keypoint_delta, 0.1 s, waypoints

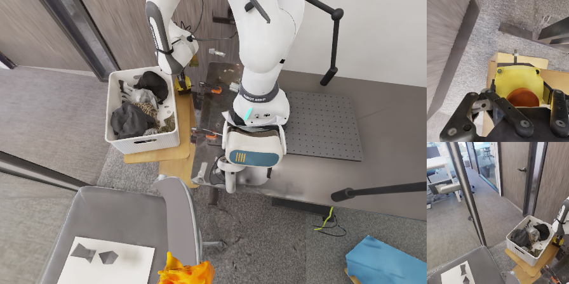R -153 843 704, 13 99 1, 17 -1 -99, 69. Camera 935, 0 92 40, 100 0 0

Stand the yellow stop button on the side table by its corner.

R503511506505500461492500538
